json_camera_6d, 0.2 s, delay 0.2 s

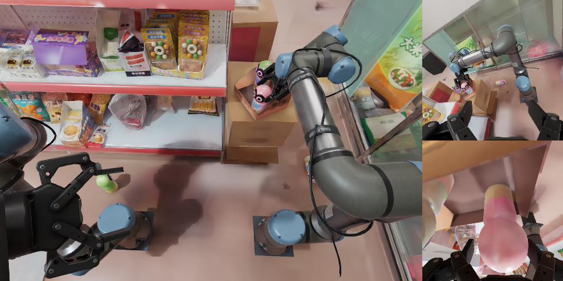R 200 -188 916, -64 48 60, 19 85 -49, 82. L -130 90 351, 78 -6 63, 14 99 -8, 88. Camera 1239, 1 -51 -86
{"right": {"position": [0.200, -0.188, 0.916], "rotation": [0.746, 0.195, 0.637, 0.192, 0.853, -0.486], "gripper": 0.082}, "left": {"position": [-0.130, 0.090, 0.351], "rotation": [0.613, -0.145, -0.776, 0.137, 0.988, -0.076], "gripper": 0.088}}

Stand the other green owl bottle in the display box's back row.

{"right": {"position": [0.213, -0.199, 0.903], "rotation": [0.747, 0.196, 0.635, 0.189, 0.853, -0.486], "gripper": 0.082}, "left": {"position": [-0.130, 0.090, 0.352], "rotation": [0.614, -0.144, -0.776, 0.136, 0.988, -0.075], "gripper": 0.088}}
